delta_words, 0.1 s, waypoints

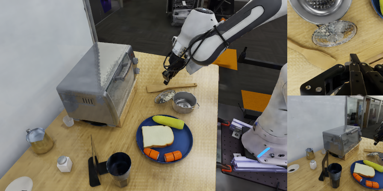R 109 509 647, -28 96 6, -66 -14 -74, 0. Camera 653, 0 68 74, 100 0 0

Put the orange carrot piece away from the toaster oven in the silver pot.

R left 1 up 8 near 7 open 40
